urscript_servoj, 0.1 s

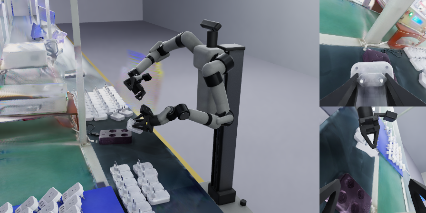R joints -42 63 -58 -103 -2 -44 -16, 420 -55 235, 20 95 -25, 59 9 80, 89. L joints 20 16 19 -135 42 55 -23, 492 170 154, 79 -56 -25, -38 -77 52, 34. Camera 921 1695 819, -32 -88 -34, -94 35 0
servoj([-0.7387, 1.0921, -1.0080, -1.7988, -0.0406, -0.7614, -0.2736]) # right
rq_move(3) # right
servoj([0.3420, 0.2735, 0.3235, -2.3626, 0.7277, 0.9538, -0.4053]) # left
rq_move(158) # left

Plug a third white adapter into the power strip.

servoj([-0.7346, 1.0901, -1.0111, -1.8022, -0.0475, -0.7593, -0.2675]) # right
rq_move(0) # right
servoj([0.4110, 0.2314, 0.2836, -2.3824, 0.7692, 0.8570, -0.4921]) # left
rq_move(255) # left
